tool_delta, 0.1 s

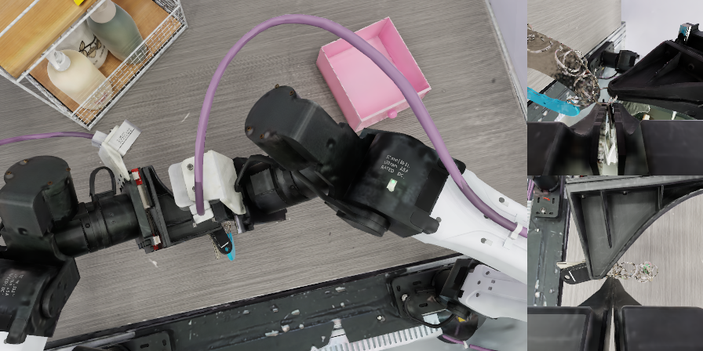R -55 511 48, -79 57 -23, -26 2 96, 2. L -76 517 35, 85 41 33, 41 -91 6, 7. Camera 764, 0 98 18, 100 0 0

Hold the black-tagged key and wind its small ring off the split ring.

R494501500501479501498 L500500500500500500493
